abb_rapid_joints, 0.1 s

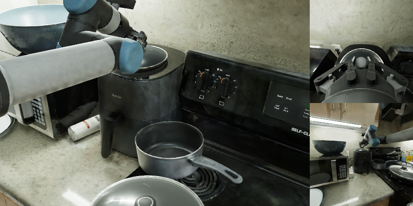R joints -181 -55 63 -151 -90 0, 892 117 357, 80 -2 -60, -2 -100 1, 38. Camera 48 -459 700, 75 45 -48, 52 -86 0
MoveAbsJ [-181.0,-55.1,62.8,-150.9,-90.4,0.1], vmax, fine, tool0;
g_MoveTo 38.1;

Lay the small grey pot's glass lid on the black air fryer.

MoveAbsJ [-181.0,-55.1,63.3,-151.1,-90.5,-0.1], vmax, fine, tool0;
g_MoveTo 58.2;
